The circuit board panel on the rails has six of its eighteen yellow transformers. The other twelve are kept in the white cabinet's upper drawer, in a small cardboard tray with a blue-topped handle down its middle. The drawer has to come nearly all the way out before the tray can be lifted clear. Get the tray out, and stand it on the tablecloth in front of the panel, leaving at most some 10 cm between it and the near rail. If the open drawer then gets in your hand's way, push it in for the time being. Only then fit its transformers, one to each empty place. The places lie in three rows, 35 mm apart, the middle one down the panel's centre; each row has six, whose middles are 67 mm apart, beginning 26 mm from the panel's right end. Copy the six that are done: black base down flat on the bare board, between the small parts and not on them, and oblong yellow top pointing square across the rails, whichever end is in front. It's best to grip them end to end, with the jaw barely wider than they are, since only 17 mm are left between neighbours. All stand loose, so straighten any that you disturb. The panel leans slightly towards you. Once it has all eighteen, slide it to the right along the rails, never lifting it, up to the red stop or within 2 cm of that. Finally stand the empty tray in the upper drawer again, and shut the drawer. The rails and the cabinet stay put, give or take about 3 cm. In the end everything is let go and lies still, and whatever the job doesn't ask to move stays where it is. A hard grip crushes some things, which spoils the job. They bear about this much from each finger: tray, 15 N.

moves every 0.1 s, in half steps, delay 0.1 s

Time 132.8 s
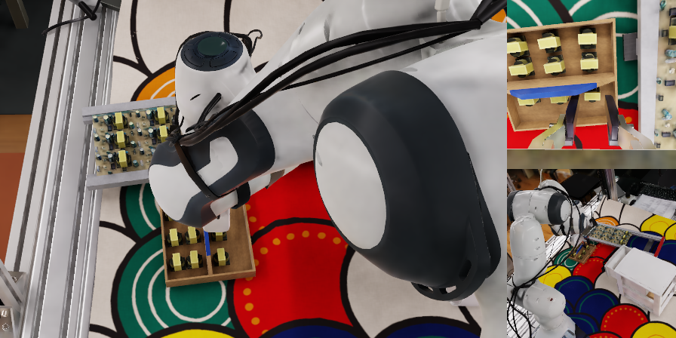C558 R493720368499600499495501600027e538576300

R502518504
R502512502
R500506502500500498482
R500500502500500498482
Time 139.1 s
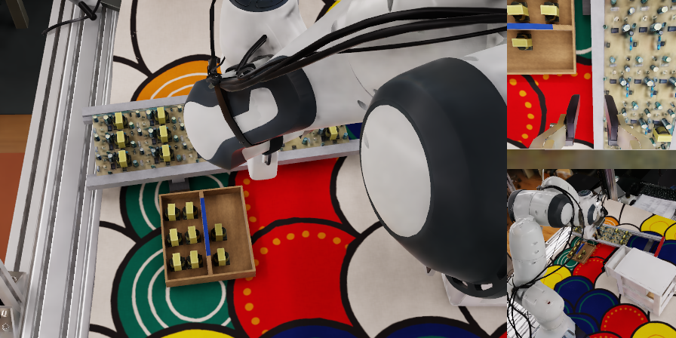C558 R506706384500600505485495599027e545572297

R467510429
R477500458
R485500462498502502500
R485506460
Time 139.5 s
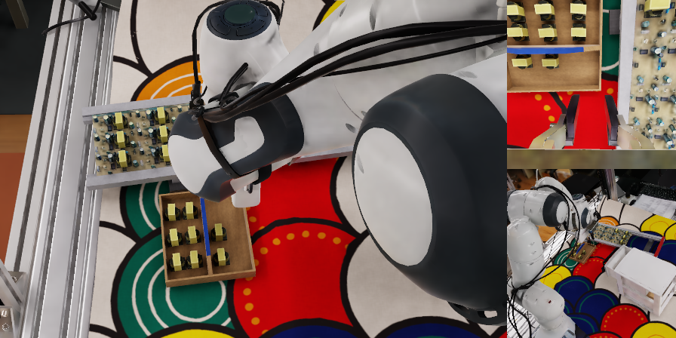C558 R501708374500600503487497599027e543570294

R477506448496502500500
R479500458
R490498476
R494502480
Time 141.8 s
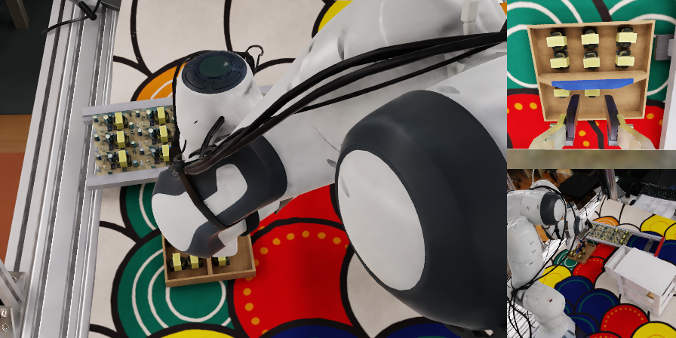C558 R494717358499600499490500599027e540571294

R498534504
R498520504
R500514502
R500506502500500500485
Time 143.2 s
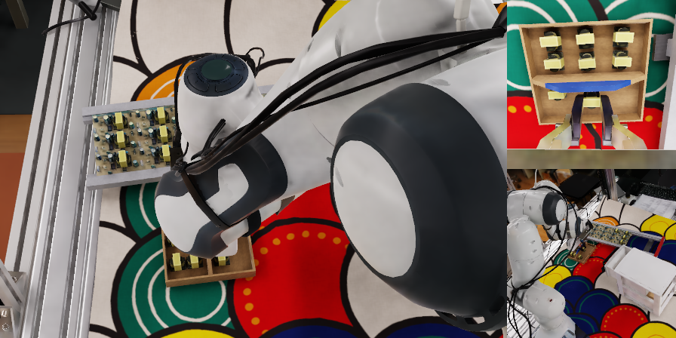C558 R494713360499600500490500599017e540570294

R531466547504498500500
R533496557504498500500
R533496561504496500500
R531490559
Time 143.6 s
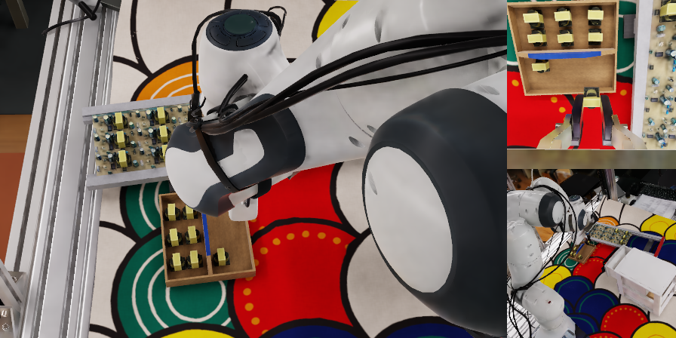C558 R501706369499600502488497599017e544568291

R535492557504498500500
R535496561504498500500
R533496561506496500500
R533496561
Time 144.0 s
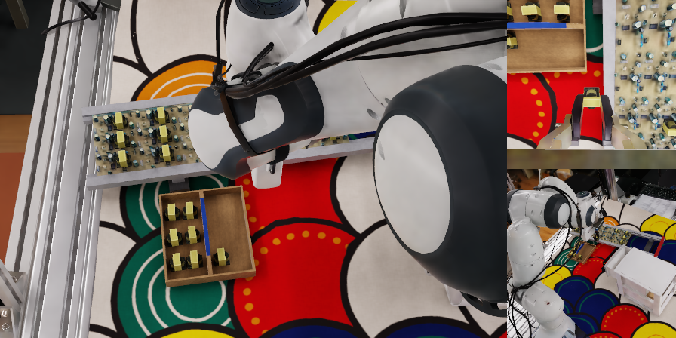C558 R508704382499600505486494599017e546570295

R535494559504498500500
R535494561504496500500
R533494559
R529506555504498500500
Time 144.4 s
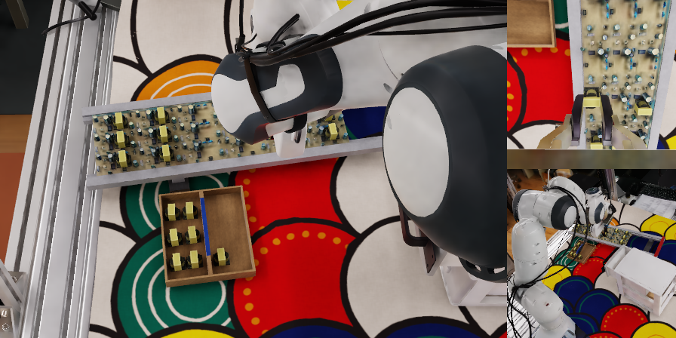C558 R515703394498600508484491598017e549574300

R523512546
R517516536
R515510530502498500500
R510502520
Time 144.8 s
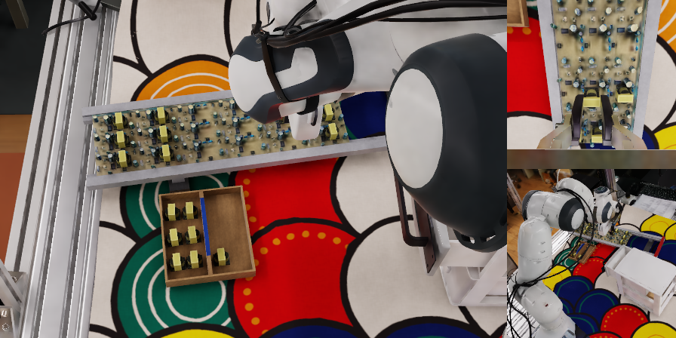C558 R520706403498599510483490598017e551578305

R502510508
R498516502
R498518502
R500514504
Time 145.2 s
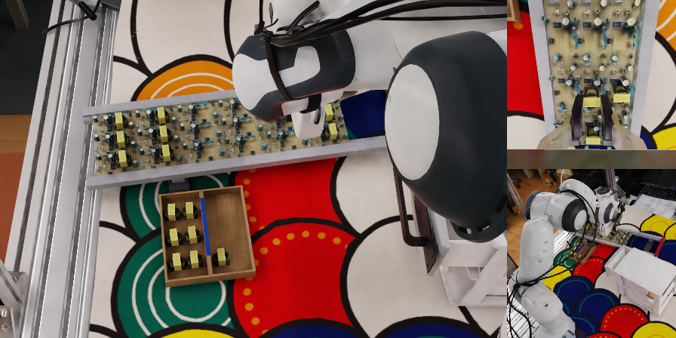C558 R521708405497599510483490598017e551580307

R498510504
R498512504
R500514504
R500508504
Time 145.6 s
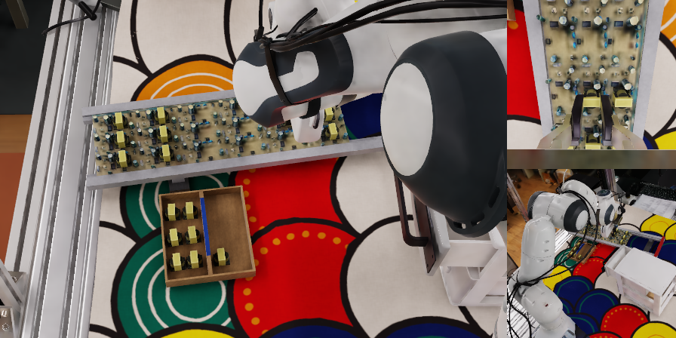C558 R521711405497599510483490598017e551581309

hold
hold
hold
hold
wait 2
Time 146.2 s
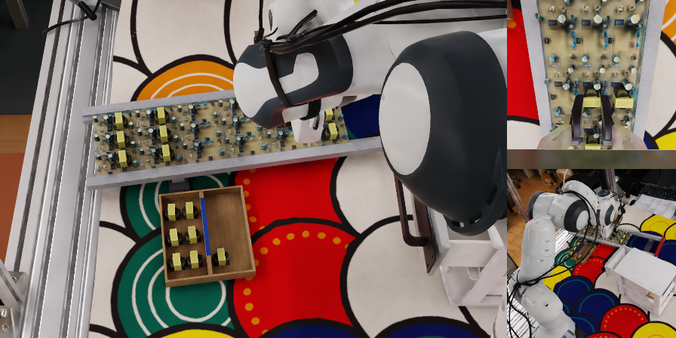C558 R521712405498599510483489598017e551582309

R498502502502500500514
R500502502502500500505
hold
hold
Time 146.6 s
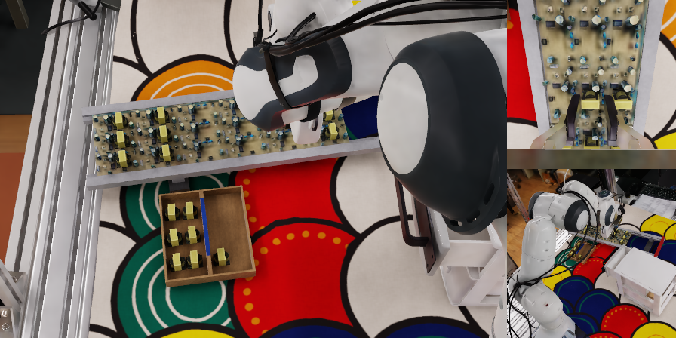C558 R521712406498599511483489598023e551582309

R500496498
hold
hold
R500482496
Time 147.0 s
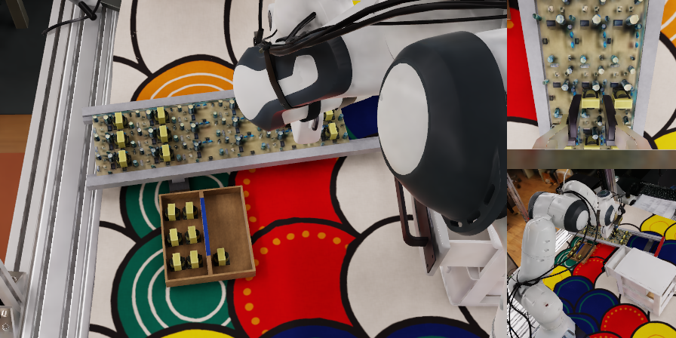C558 R521712406498599511483489598023e551582309

R500462496
R491458468498500500500
R479468444496500500500
R475484444
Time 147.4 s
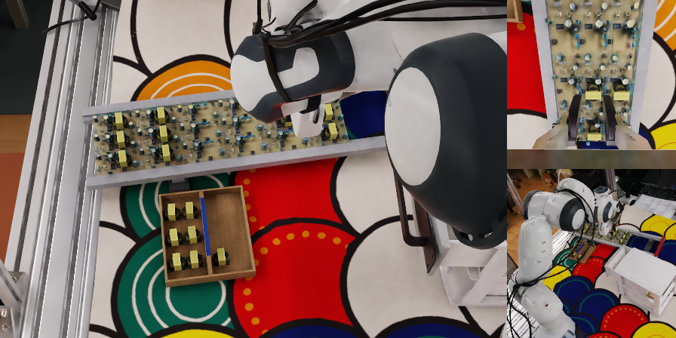C558 R519705400498599510483490598023e550577304

R475494448498502502505
R475504444496502502505
R469510433
R477504458498500500500
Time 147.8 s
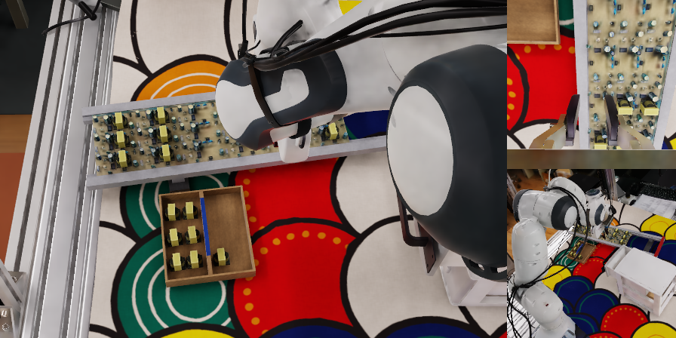C558 R515705390498600508483492598027e549573299

R481502458
R479506452496502500500
R467508431
R475502456
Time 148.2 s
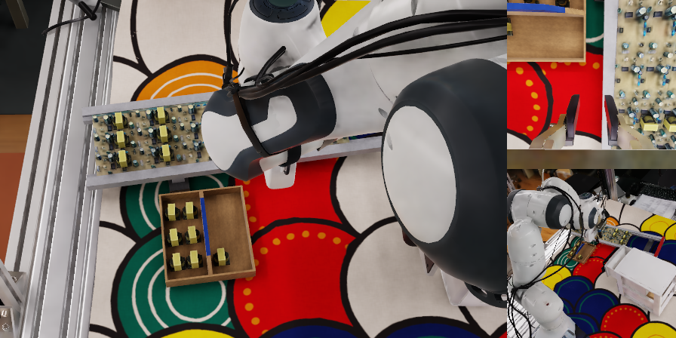C558 R510706379499600506484494599027e547570295

R483504460498502500500
R481508452
R467508431496500500500
R475500454
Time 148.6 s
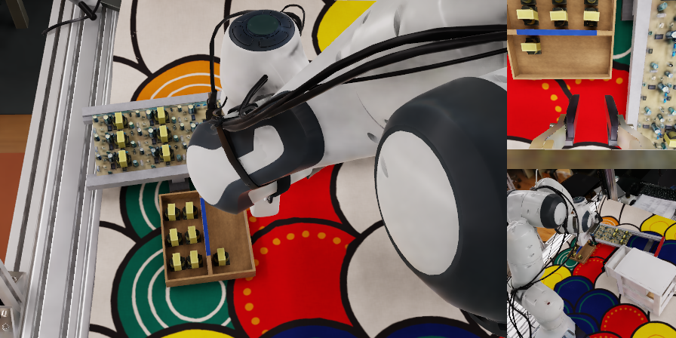C558 R504708366499600504484496599027e545568291

R483502460498502500500
R481508460
R473508447496500500500
R477500460
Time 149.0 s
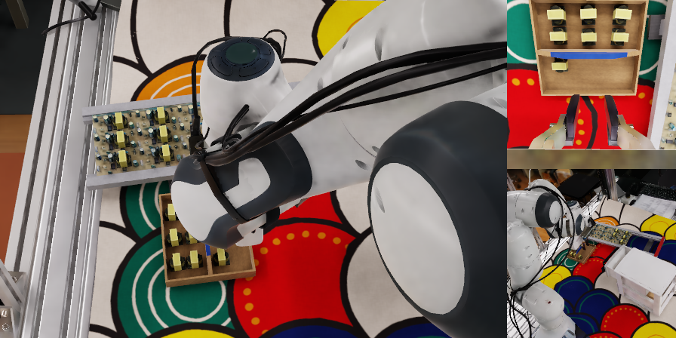C558 R500709359500600502485498599027e543566287

R490500478
R492504480
R490504480
R490500480500502500500
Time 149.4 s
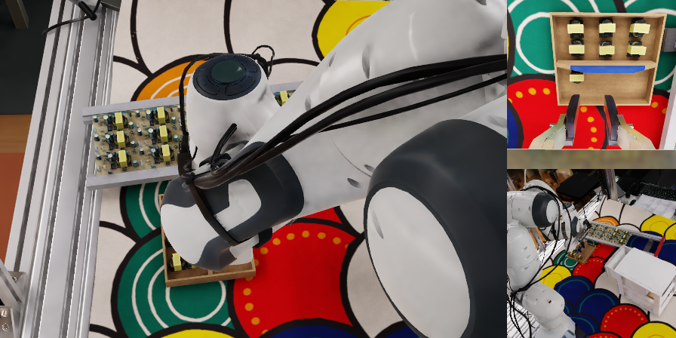C558 R498709353500600501485499599027e542565285

R492500486
R492500488
R492502488
R492500486498500502500
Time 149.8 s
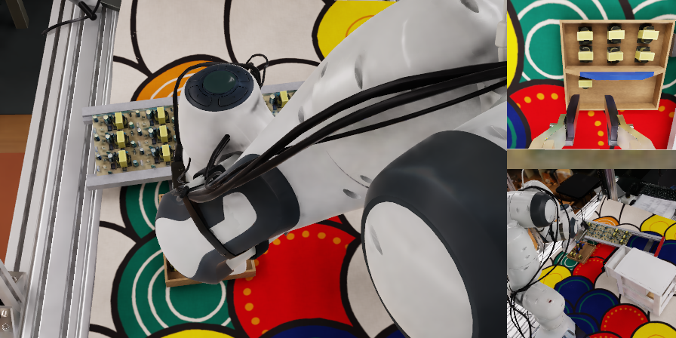C558 R496709350500600501486499599027e542565284

R494500488
R496500494
hold
hold
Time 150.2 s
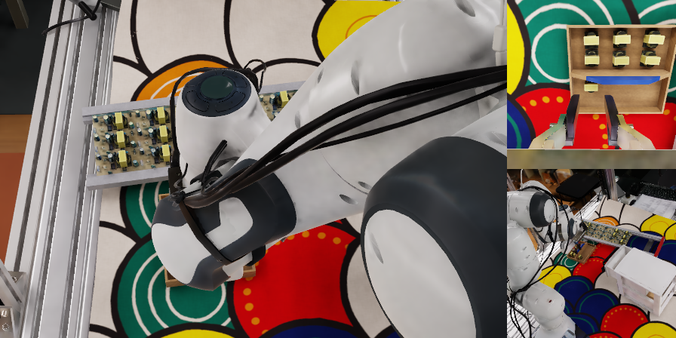C558 R495710348500600500486500599027e541565284

hold
R500514500
R500528500500502500500
R500546502
R500552504500502500500
R498542504
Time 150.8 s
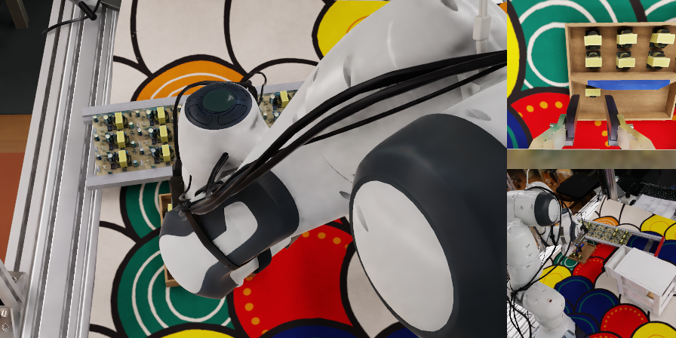C558 R496717348500600499487501599027e541567289

R500532504
R500518504
R498514504
R498508504502500500484
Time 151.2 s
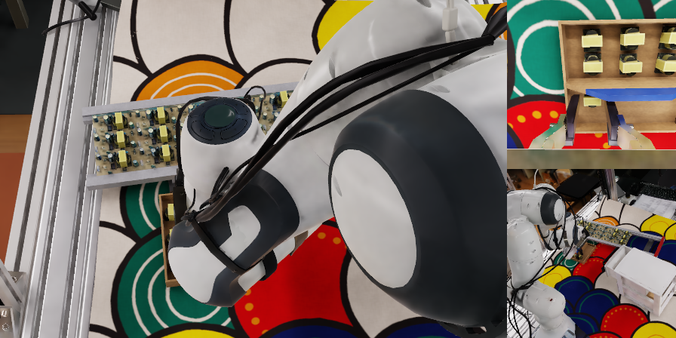C558 R496722348500600499487501599027e539570293

R498504502502500500484
R500502500500500500492
R500502500500500500494
R500502500500500500494
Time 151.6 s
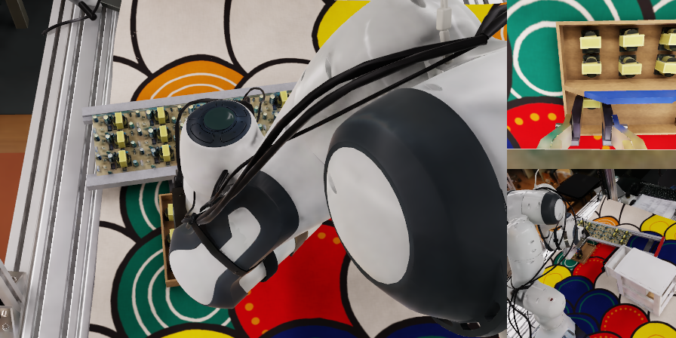C558 R495722348500600500487500599017e539570293

R500502500500500500494
R500484500500500500504
R500468500
R506430506
R510406510
R523430532
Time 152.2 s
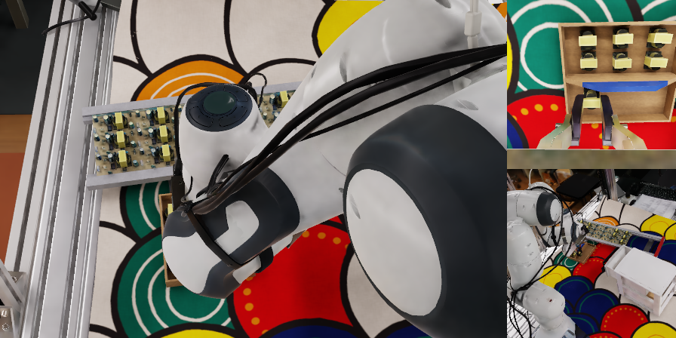C558 R496713349499600501487499599017e541567289

R531470549502498500500
R533498561504498502500
R535498565
R531490561504498500500
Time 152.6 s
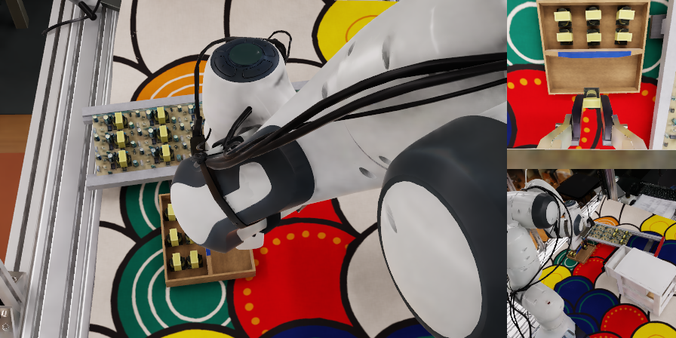C558 R503706361499600503487497599017e545565286

R533496561504496500500
R535500563
R535498563504498500500
R533494563
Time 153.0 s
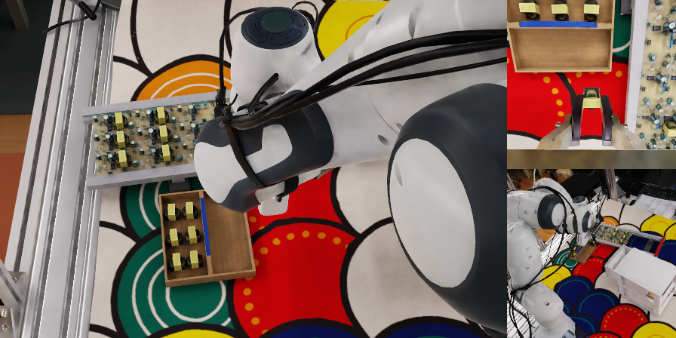C558 R510705374498600506485494599017e547567290

R533496561504498500500
R533496563504496500500
R535498563
R529506559504498500500
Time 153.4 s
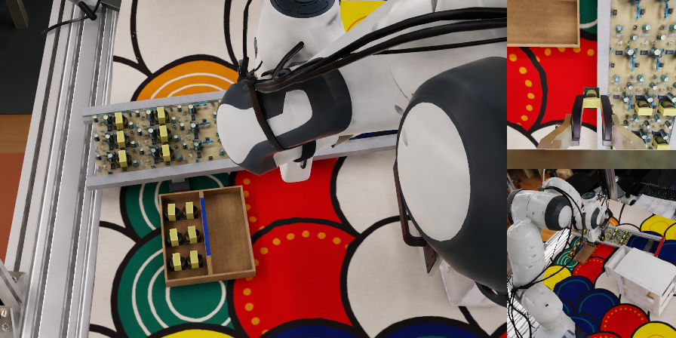C558 R518704387498600509484491598017e550571296

R525512550
R519516540
R515512532502498500500
R508504522
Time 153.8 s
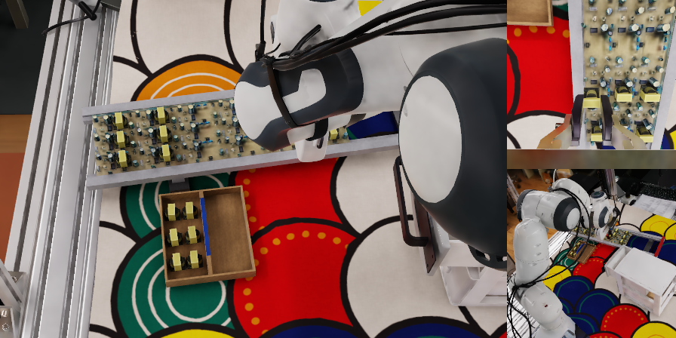C558 R522707396498599510483489598017e551574301

R502510508
R498516504
R498520504
R500516506
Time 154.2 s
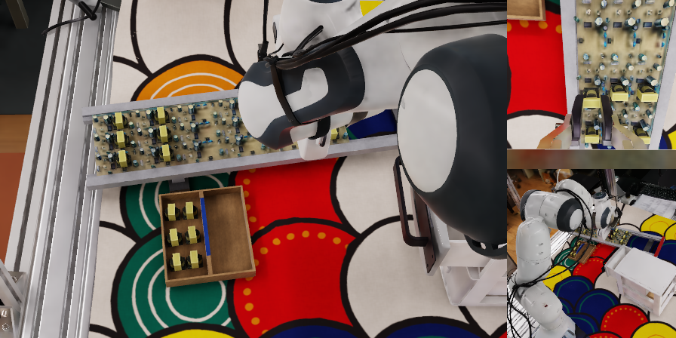C558 R523709396498599510482489598017e552576303

R500512504
R500512504
R498514504
R498510504
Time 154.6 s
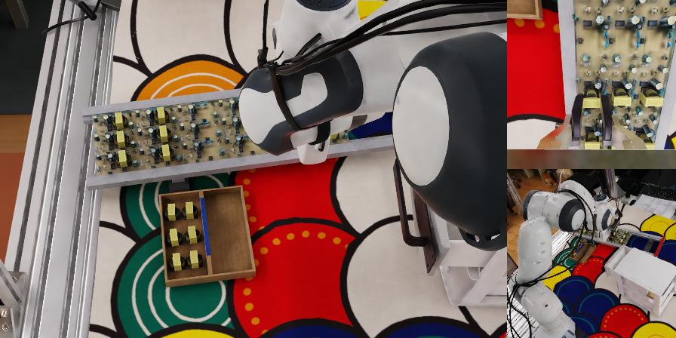C558 R523712397498599511482489598017e552578305

R500502504
hold
hold
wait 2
R500500502500500500514
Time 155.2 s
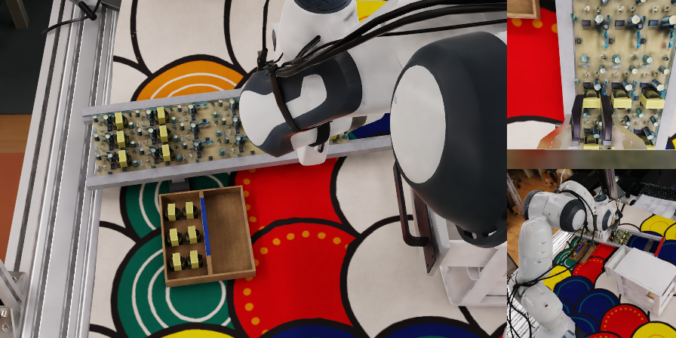C558 R523713397498599511482489598017e551578305

R500500502500500500505
hold
hold
hold
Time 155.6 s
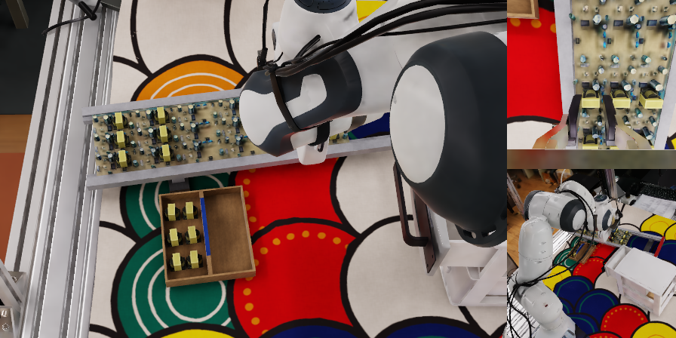C558 R523713397498599511482489598023e551578305

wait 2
R500482496
R500466494
R478458478498502500500
R457464459
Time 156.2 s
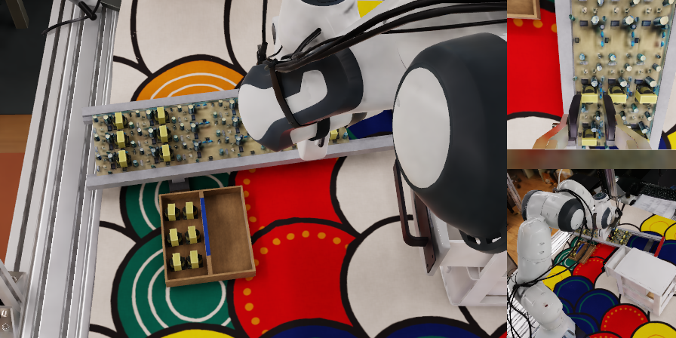C558 R522709397498599511483489598022e551576303

R455480461496504500500
R457494463496504500505
R455504465496504500505
R441510457496504502500
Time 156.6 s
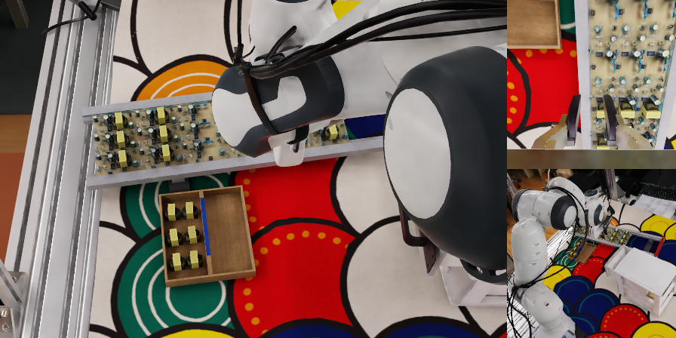C558 R512706388499600508485492599026e548573299

R461504471
R469500473498504500500
R461504467496504500500
R437508453494504500500
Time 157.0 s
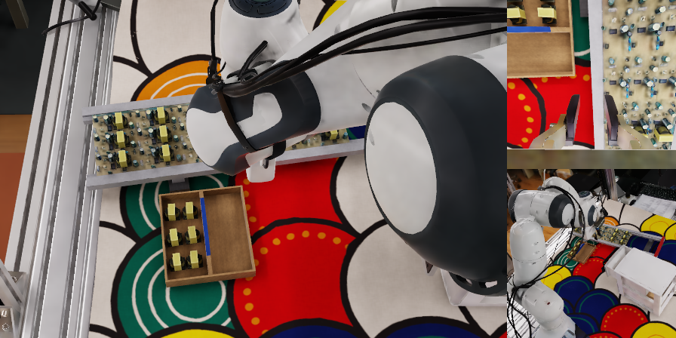C558 R504707383499600506487494599027e545573298

R459502471
R470502477498502500500
R469504473498504500500
R453506463496504500500
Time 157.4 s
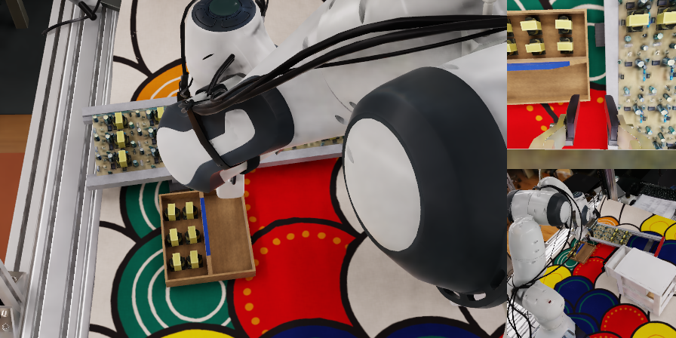C558 R493708376499600503490497599027e541572297

R461504471
R482502486
R486502490498502500500
R482504486
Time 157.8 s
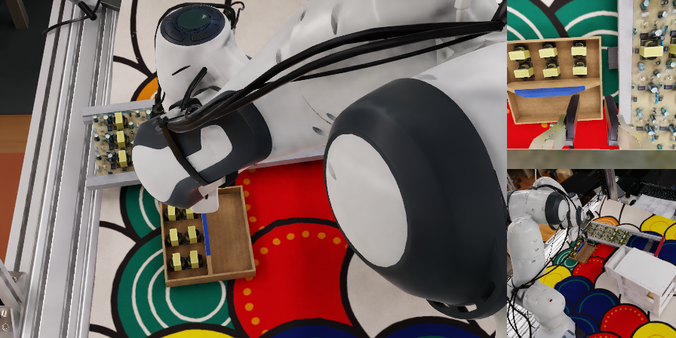C558 R488709372500600502491498600027e539572296

R482502488
R486502492
R488502492498502500500
R486502490
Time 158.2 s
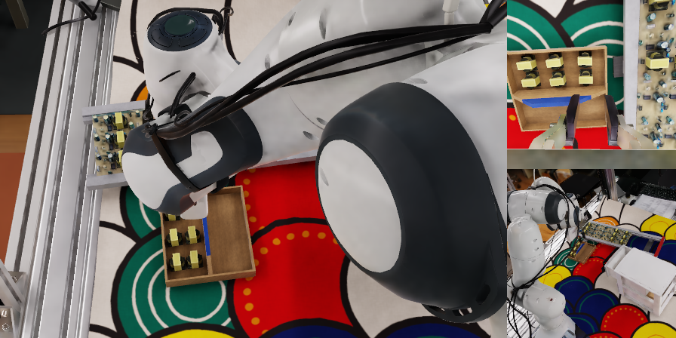C558 R485709369500600501491499600027e538573296

R486500492
R490500494
R496500496
hold
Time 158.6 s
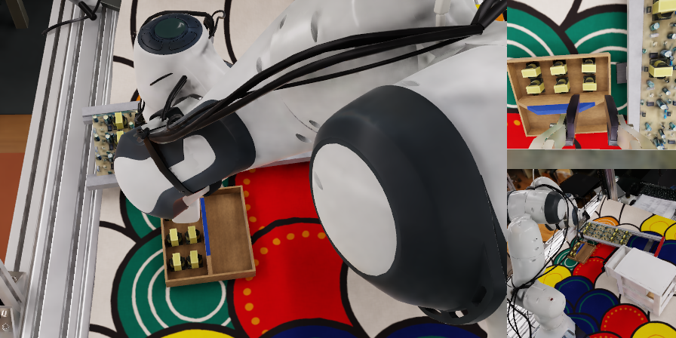C558 R482710368500600501492499600027e537573297

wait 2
R500514498
R502530498498502500500
R502546500
R500550504
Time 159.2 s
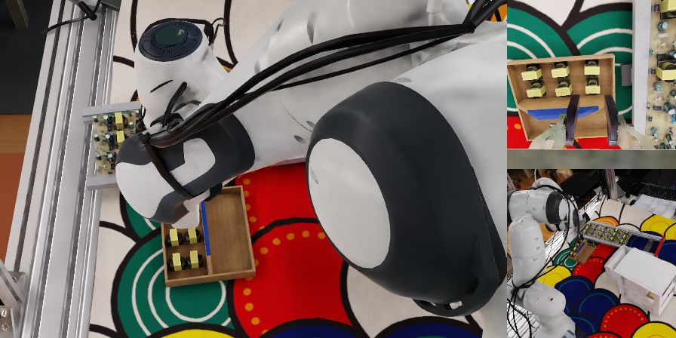C558 R483715367500600499493501600027e536575299

R498540504
R498530504
R500518504
R500512504
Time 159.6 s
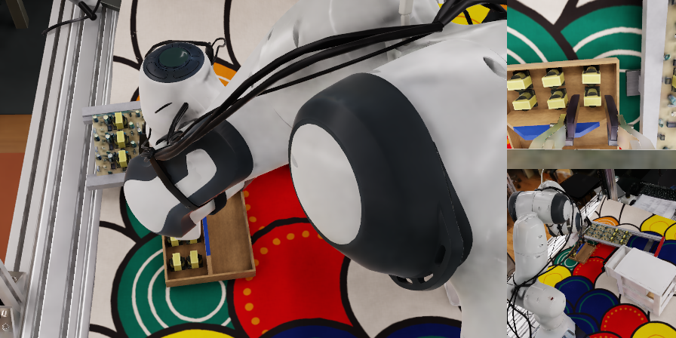C558 R483722367500600499493501600027e535579303

R500506502500502500484
R500502504500502500484
R500500502500500500492
R500500502500500500494
